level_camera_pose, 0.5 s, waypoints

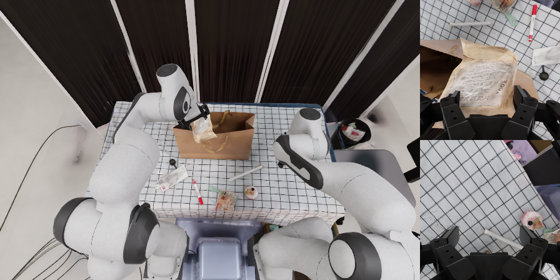R 340 942 440, 2 100 -6, -64 -3 -76, 85. L -63 805 552, 24 97 5, -88 23 -40, 68. Camera 1182, -1 86 50, 100 1 0
R585735360502600494436497424085 L484701388524597505412523460068

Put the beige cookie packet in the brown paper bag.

L487700402507600506401507488028
